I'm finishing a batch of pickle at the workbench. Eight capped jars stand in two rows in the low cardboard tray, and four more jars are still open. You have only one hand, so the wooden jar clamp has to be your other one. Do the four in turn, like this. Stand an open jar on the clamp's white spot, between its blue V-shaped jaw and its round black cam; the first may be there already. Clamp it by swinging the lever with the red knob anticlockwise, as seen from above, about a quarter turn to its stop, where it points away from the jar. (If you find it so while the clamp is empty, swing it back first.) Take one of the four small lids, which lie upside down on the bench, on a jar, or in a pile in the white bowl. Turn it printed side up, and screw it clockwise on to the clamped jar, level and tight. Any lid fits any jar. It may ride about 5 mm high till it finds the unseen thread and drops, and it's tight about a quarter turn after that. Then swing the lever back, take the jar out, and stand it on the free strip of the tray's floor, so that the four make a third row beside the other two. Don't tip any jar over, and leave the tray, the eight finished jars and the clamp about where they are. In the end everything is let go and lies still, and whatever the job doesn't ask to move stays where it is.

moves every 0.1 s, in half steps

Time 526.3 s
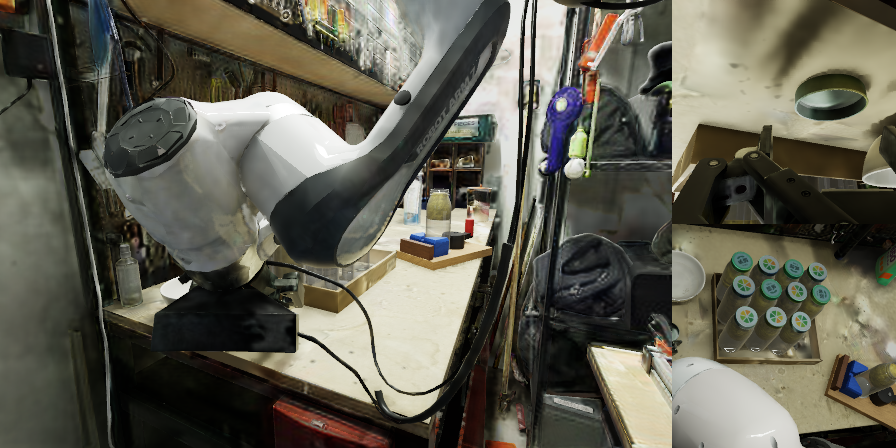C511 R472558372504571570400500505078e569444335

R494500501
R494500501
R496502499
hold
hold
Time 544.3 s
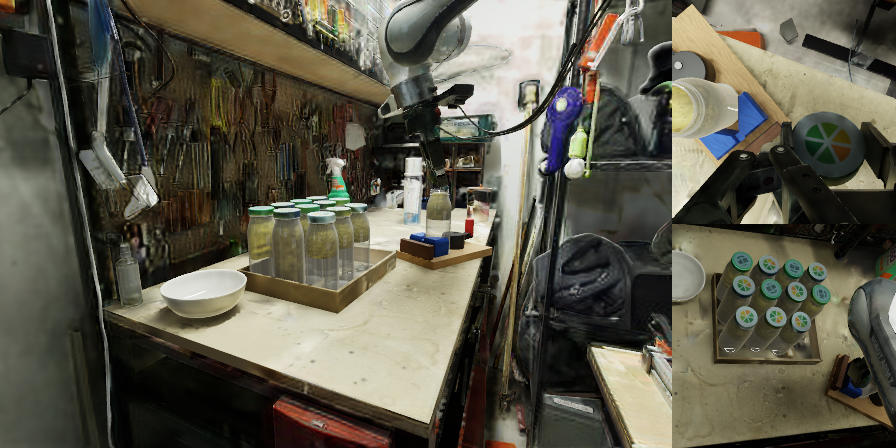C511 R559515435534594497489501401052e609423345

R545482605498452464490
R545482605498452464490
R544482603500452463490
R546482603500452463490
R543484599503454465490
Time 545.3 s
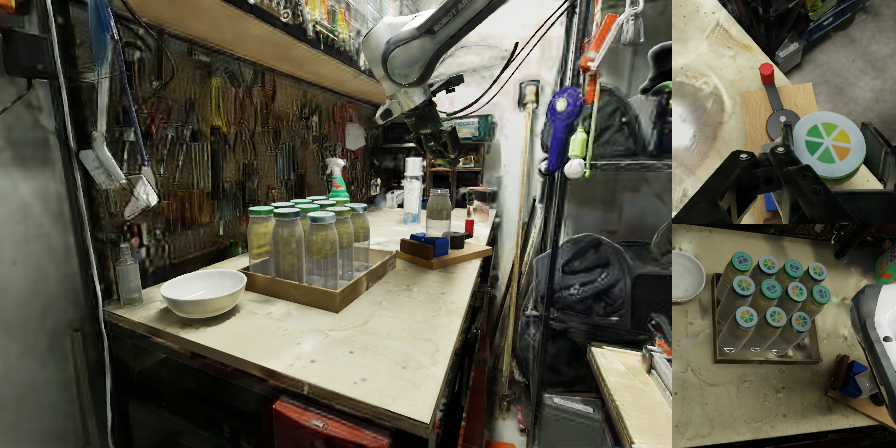C511 R571506460557578526541501409052e604426350

R511546541505478485490
R506548529504482489490
R505548523502486491490
R502546520502488491490
R502542520502488491490
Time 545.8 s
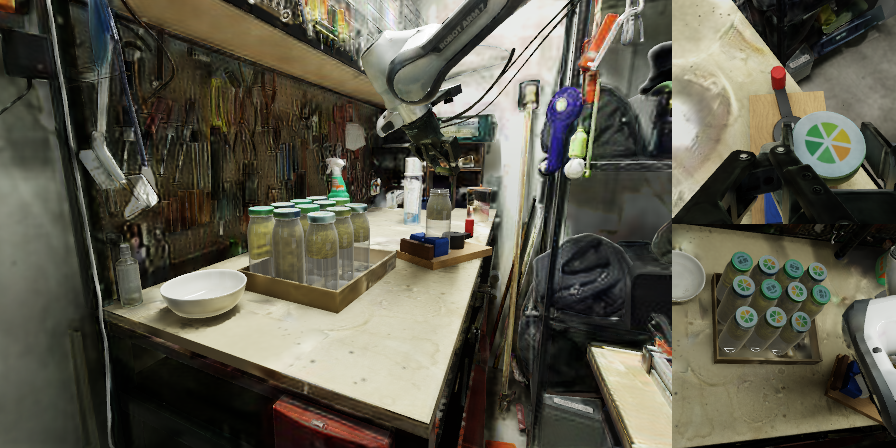C511 R572510462558575531548500412052e603426350

R500542520503488493490
R498542519505488493490
R499540516503490493490
R499534516503492493490
R499528516503494495490
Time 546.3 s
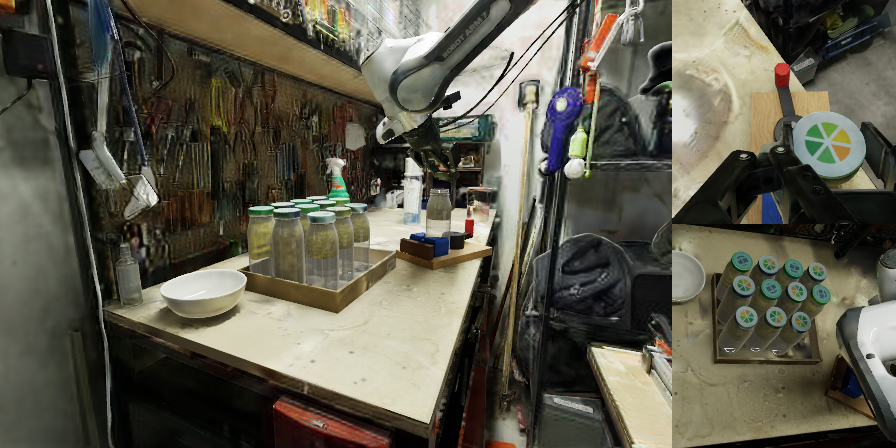C511 R571513463558574534551499414052e603427350

R499524516503496495490
R499522516504496497490
R501522516504496497490
R501522514
R502516512
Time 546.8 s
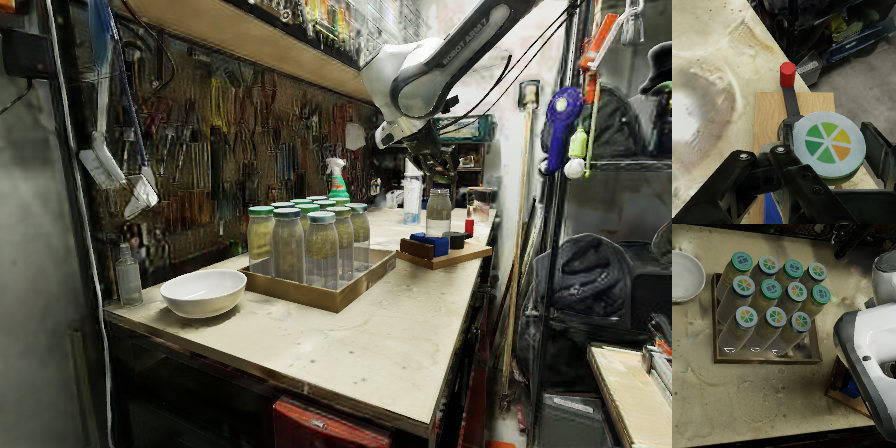C511 R571515464558573536553499415052e602427351

R504508507
R503502505
R500496502
R500496500
R498496500
R498496498
R498496498
R500496498
R500496498
R500496498
R500496498
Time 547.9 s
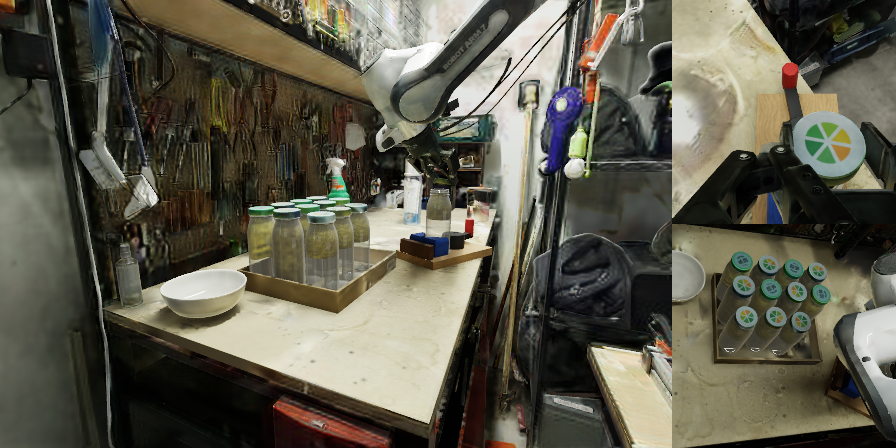C511 R571517465558573536553500415052e602427352

R500496498
hold
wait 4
R502516498
R502530498
R501532496
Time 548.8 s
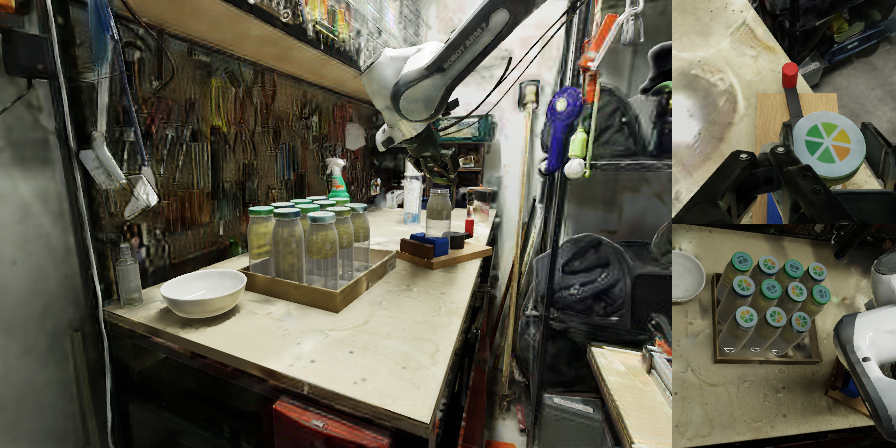C511 R571517464558573536553500415052e602427352

R497532495
R491528496
R487524495
R482520494
R483518497
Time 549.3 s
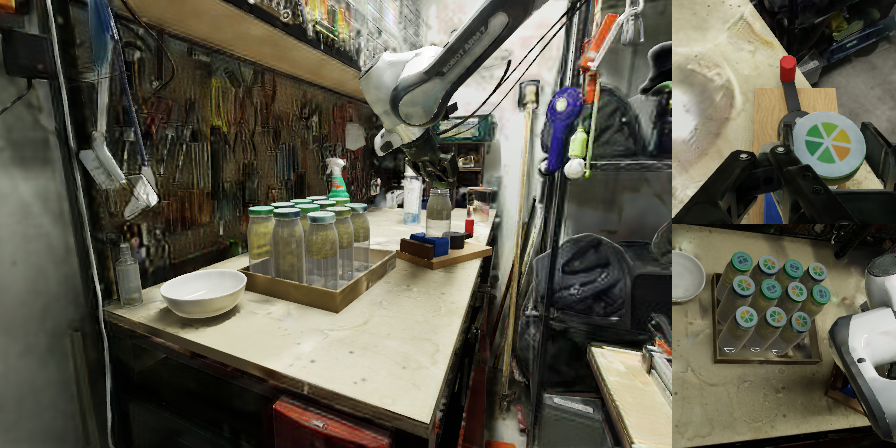C511 R571519463559573536553500415052e601428352

R482518500
R482518502502500498490
R481518506
R485518507507500486490
R489518506512502477490
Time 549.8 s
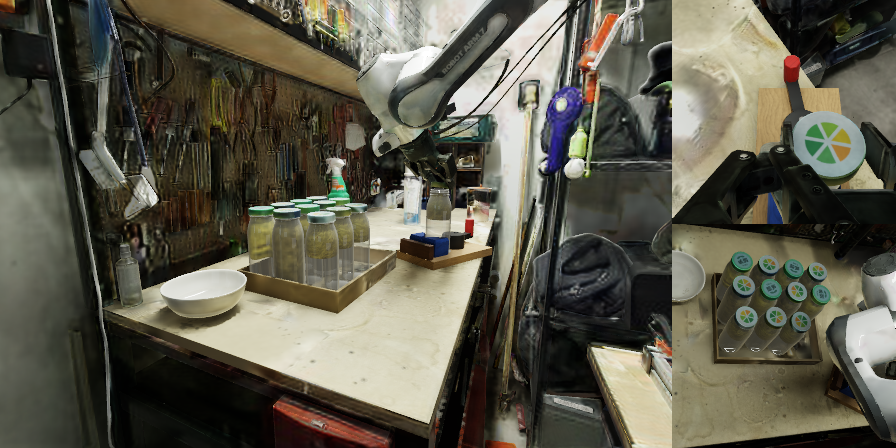C511 R569519464559572538553501415052e601428352

R495518505515502472490
R498516502516504470490
R498512502512504477490
R498508502507504486490
R498508502502504491490
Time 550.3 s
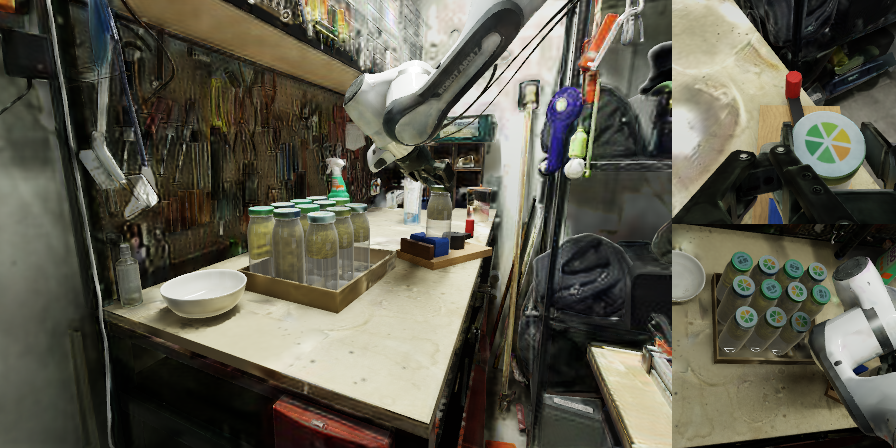C511 R569520464567560543554501416052e597430353

R498506502501504494490
R498506502501504494490
R498506502501504494490
R496506503
R498506502
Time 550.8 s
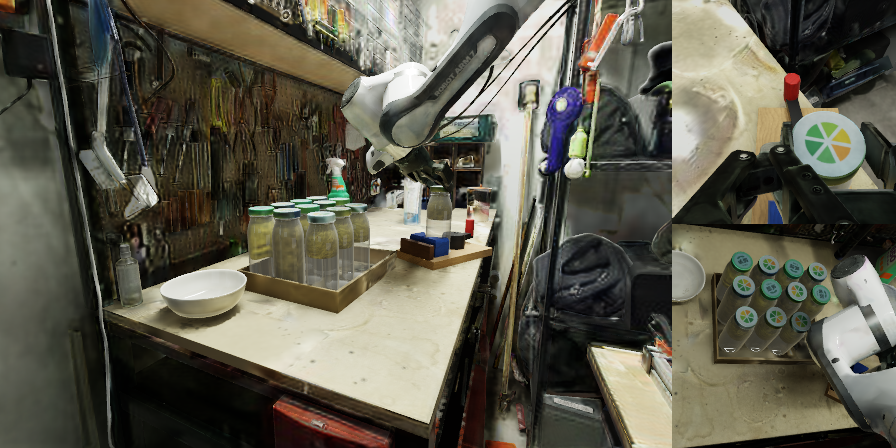C511 R569520464569559543553500415052e595431354

R498506502
R502506502
R502506500
R502506500
R502506500
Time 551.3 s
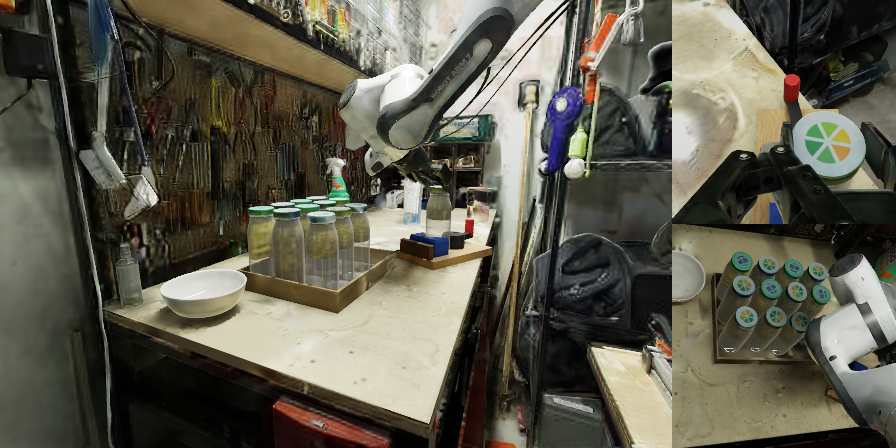C511 R569520464570558543552499415052e594432354

R502506500500500502524
R502504500500500502524
R502504500500498502524
R500502500498498502518
R496496499491494516510
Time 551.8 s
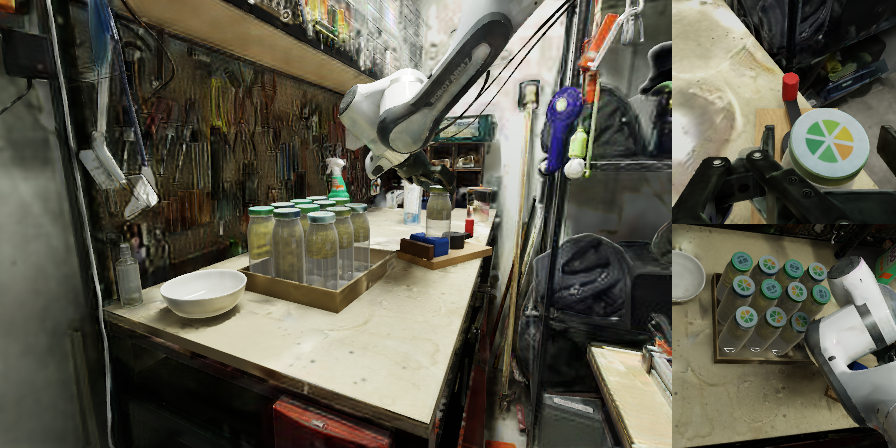C511 R569522465570558542552499415075e594432355

R494492499484492530500
R497490495476488540500
R502486491471486545500
R505484487467484546500
R504484481467484546500
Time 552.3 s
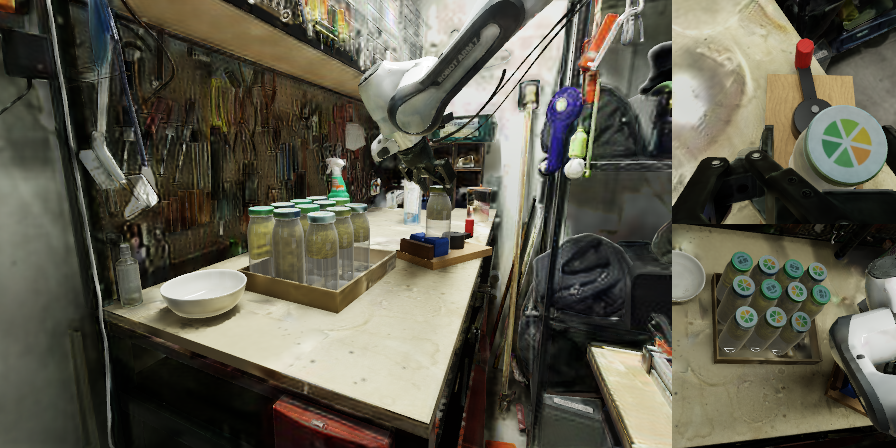C511 R568524466552578535556500417076e600429354

R500486480466482544500
R498488480466482544500
R496490480466482544500
R494492483466482544500
R495490485468480543500
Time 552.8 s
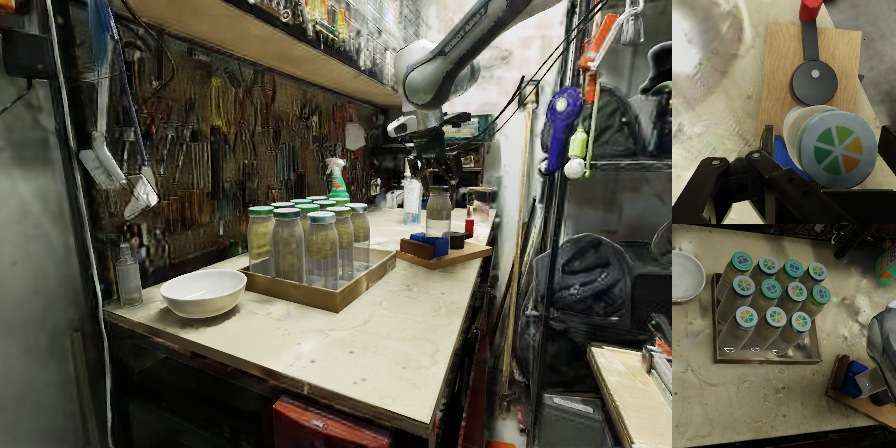C511 R568524465527594519561499421076e607426353

R493490487468480543500
R490486490468480541500
R488484492468480541500
R489482494476484530500
R489482496483488518500
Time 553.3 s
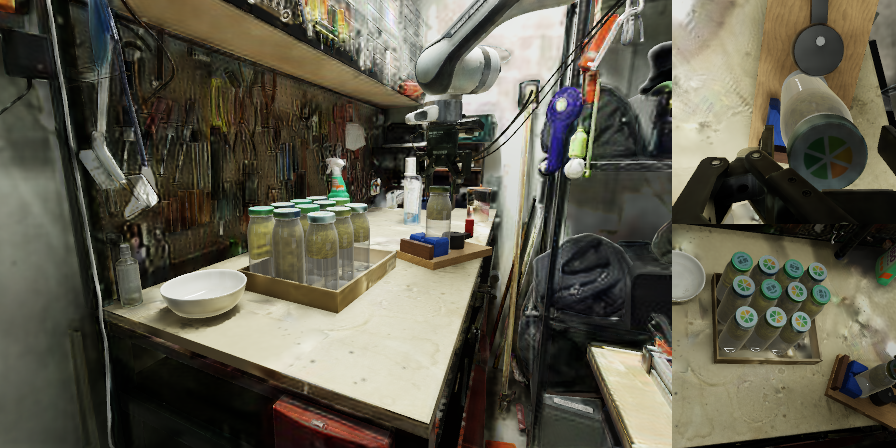C511 R568525464503600503566501425076e610426355

R487486497491490508500
R485488495493490504500
R487488495495492503500
R486488493495492503500
R487488497496494503500
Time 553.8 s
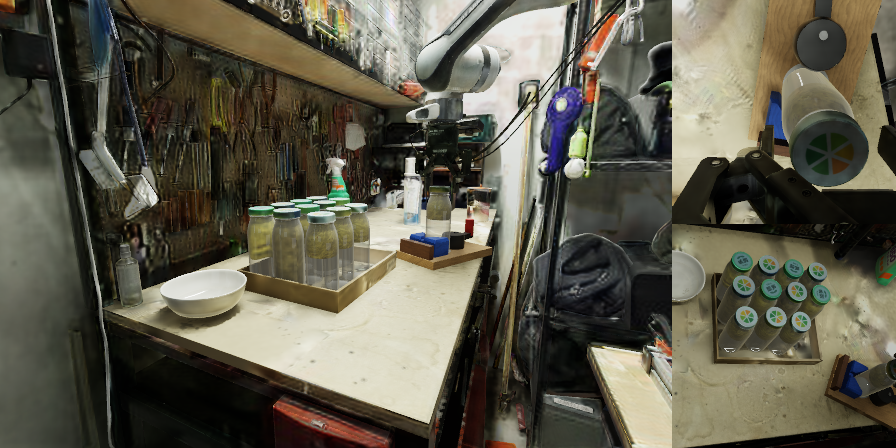C511 R567524464501600501568500427076e610427355

R491492498
R496496499
hold
hold
R504502501
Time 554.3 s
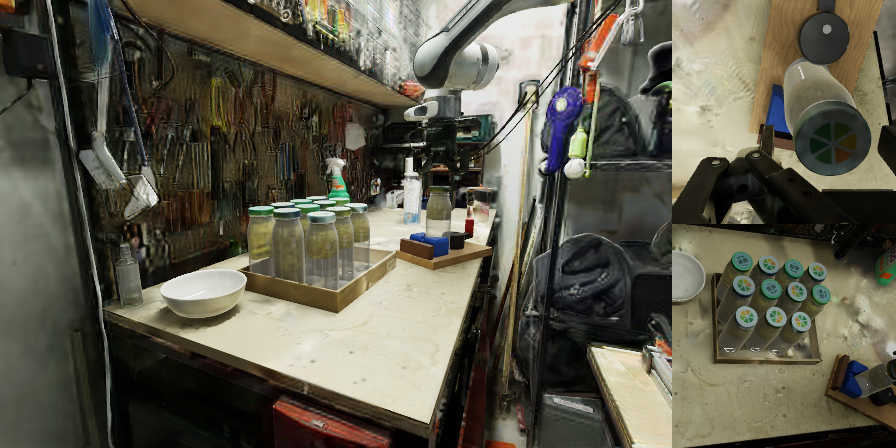C511 R566523463500600500569500428076e610427356

hold
hold
hold
hold
hold
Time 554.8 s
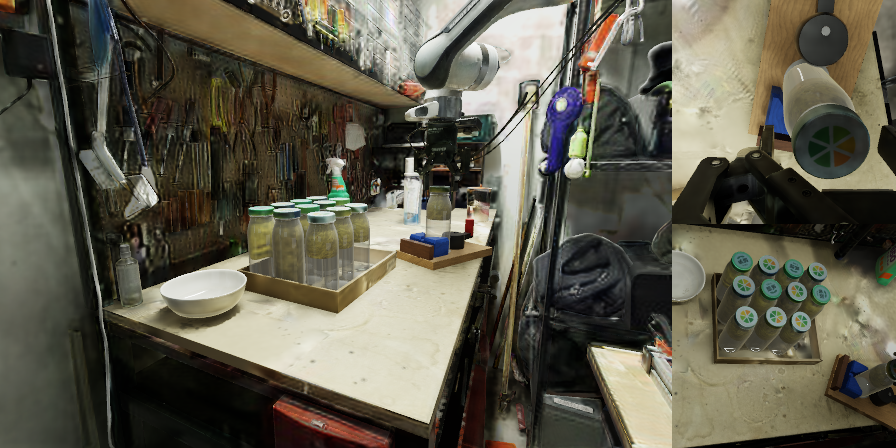C511 R566523463500600500569500428076e610427356

R500500498500500500460
R500500500500500500460
R500500500500500500460
R500500500500500500460
R500498500500500500460
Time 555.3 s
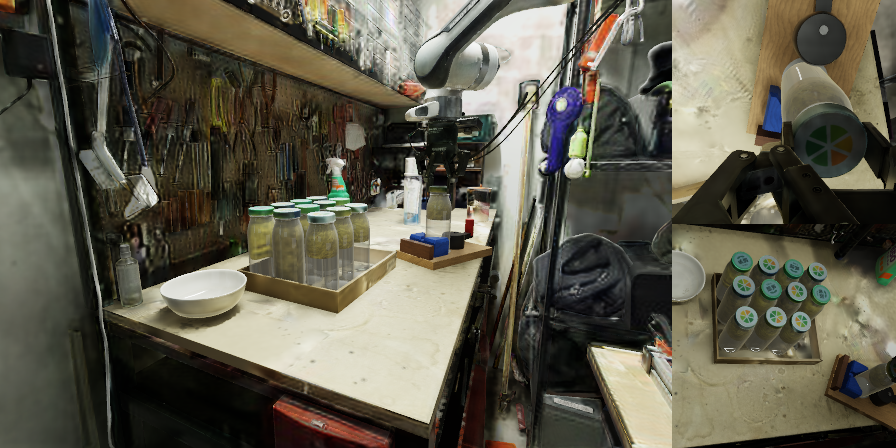C511 R567523463500600499569499428051e610427356

R498500502500500500460
R498500502500500500460
R498500502500500500460
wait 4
R498506502502512500490
R498512500502524500490
R498514500502530500490
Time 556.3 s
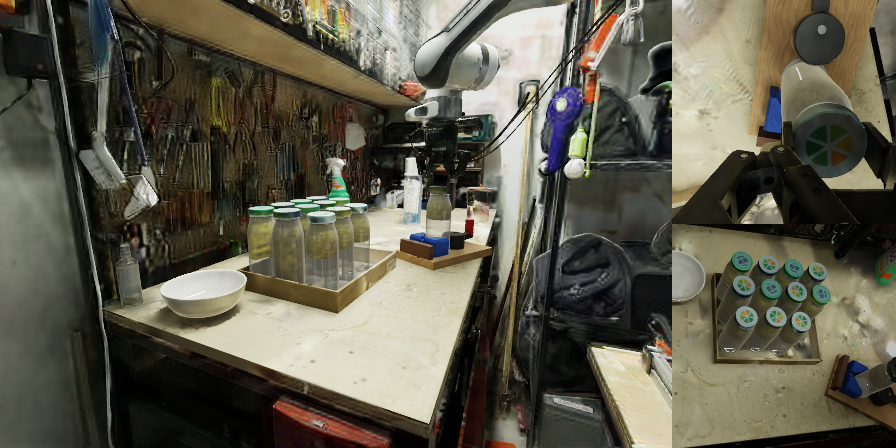C511 R567523463501600499566499425051e610427356

R498514500502570500490
R498514500502608500490
R498514500502634500490
R498514500502646500490
R496514503502652500490
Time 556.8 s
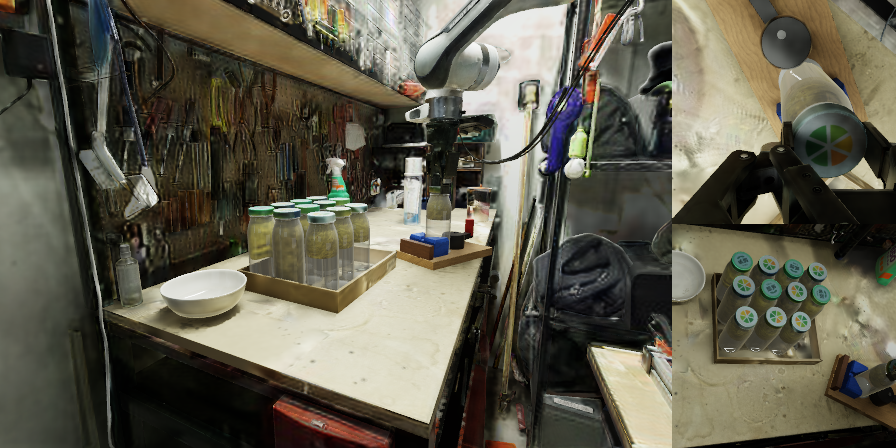C511 R567523463500600499503499400051e610427356

R496514503502656500490
R496514503504656499490
R496514503504656499490
R497510505504612499490
R497508505504566501490
